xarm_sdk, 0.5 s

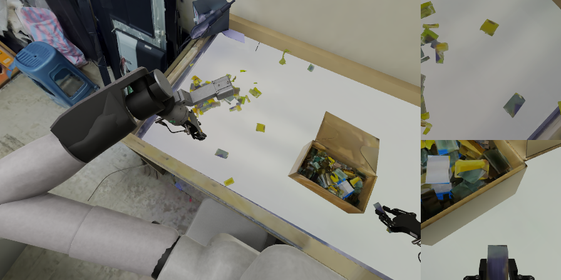R 402 -354 44, 38 45 -81, 78 -63 1, 23. L 315 310 172, 27 -24 -93, -66 -75 0, 39. Camera 108 162 747, 31 17 -94, 49 -87 1
right.set_servo_cartesian([401.9, -354.4, 44.4, 179.1, -36.0, 51.4])
right.set_gripper_position(281)
left.set_servo_cartesian([315.5, 310.0, 172.1, 179.8, -20.9, -41.1])
left.set_gripper_position(470)

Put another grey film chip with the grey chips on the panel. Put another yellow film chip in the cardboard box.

right.set_servo_cartesian([395.9, -365.1, 14.8, 180.2, -35.1, 50.2])
right.set_gripper_position(0)
left.set_servo_cartesian([315.4, 309.9, 172.0, 179.9, -21.0, -41.2])
left.set_gripper_position(0)
